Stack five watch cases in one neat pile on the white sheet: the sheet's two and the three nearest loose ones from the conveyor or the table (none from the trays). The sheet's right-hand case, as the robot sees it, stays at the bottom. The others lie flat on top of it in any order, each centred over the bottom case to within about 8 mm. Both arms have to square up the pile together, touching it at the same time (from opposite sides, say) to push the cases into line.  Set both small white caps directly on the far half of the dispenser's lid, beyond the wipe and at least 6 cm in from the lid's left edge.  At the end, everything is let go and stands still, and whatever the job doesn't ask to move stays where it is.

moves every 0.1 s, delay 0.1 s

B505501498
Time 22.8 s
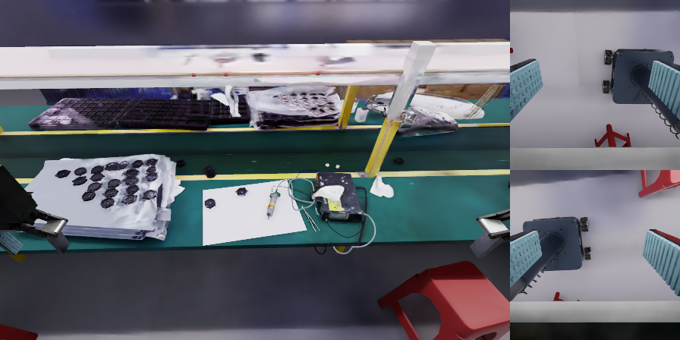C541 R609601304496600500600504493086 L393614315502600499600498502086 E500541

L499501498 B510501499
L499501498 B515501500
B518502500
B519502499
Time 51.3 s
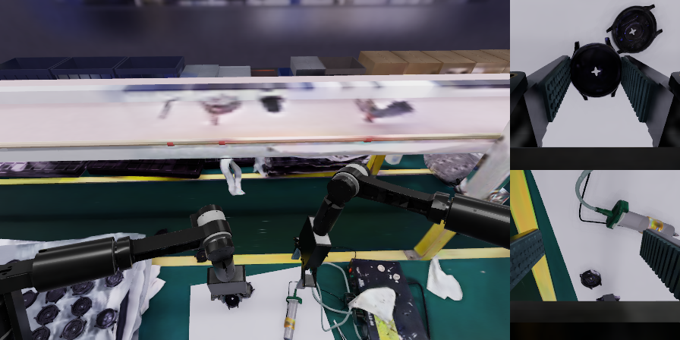C540 R528681339483598495505496400083 L480697329500599513600500503043 E500541

L518504506501517500490
L509506503500509500490
L503507500
L501504499
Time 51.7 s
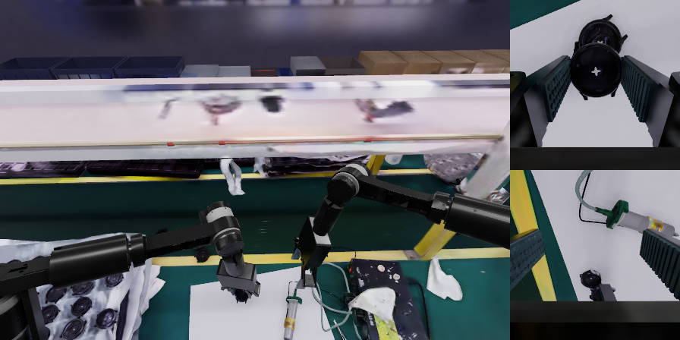C540 R528681339483598495505496400083 L486698332503599514599500483043 E500541

hold
hold
hold
L502501508
L504503516
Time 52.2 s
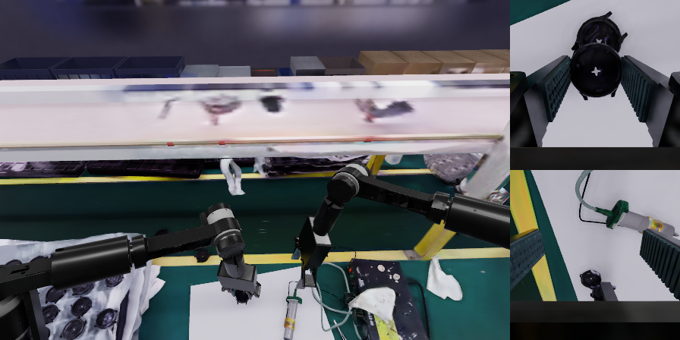C540 R528681339483598495505496400083 L486700333503599514599500483043 E500541

L505504515
L505506510
L503506506
L501506502
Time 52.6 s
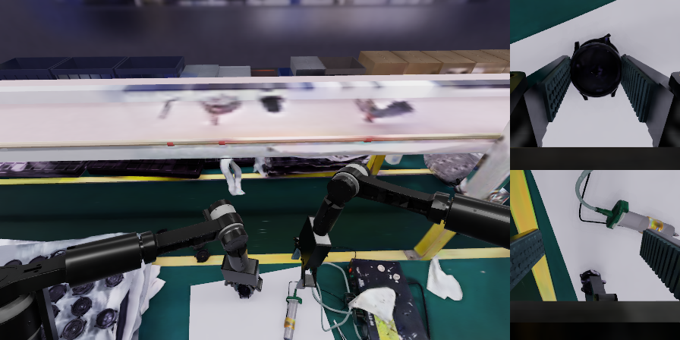C540 R528681339483598495505496400083 L488702338503599514599500483043 E500541

L501504500
L501502500
L500501500500500500521
L500501500500500500521
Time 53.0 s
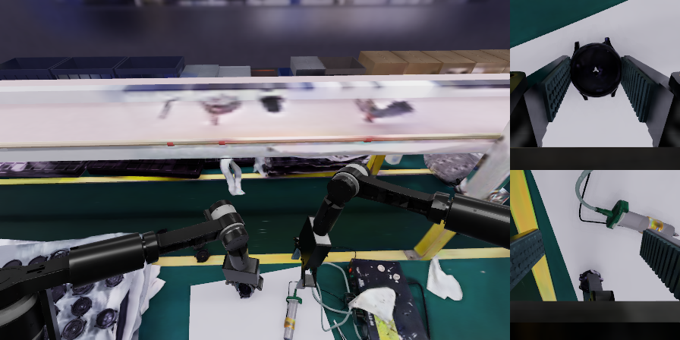C540 R528681339483598495505496400083 L488703339503599514599500483044 E500541

L500501500500500500518
L500500500500500500506
hold
hold
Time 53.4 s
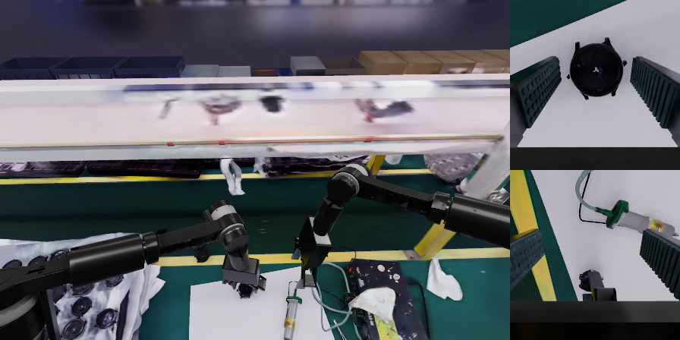C540 R528681339483598495505496400083 L488703339503599514599500483062 E500541

L497490502
L494481505
L485483511500490498500
L478489516500480495500
L476493517499471493506
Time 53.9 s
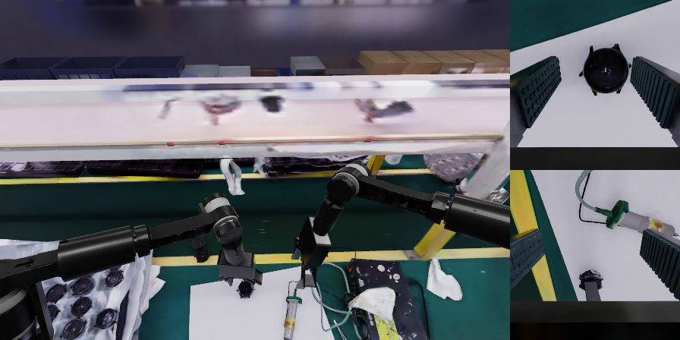C540 R528681339483598495505496400083 L484698341504599514600497494062 E500541

L474495518497463492506
L474496519497462491505
L475497519497461491500
L475497518496461491500
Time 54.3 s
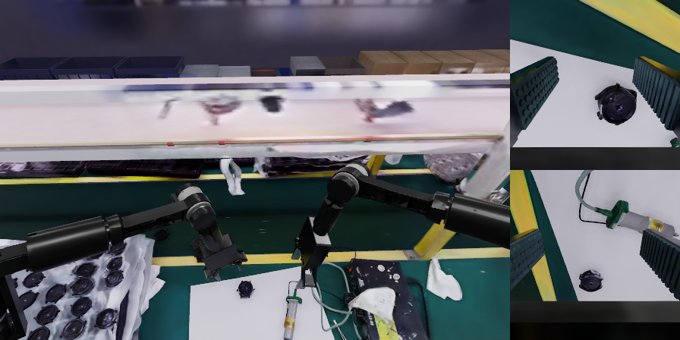C540 R528681339483598495505496400083 L472696350510599513582485555065 E500541

L475497518495461491500
L474497518494461491500
L474497518494462491500
L475497518494462492500
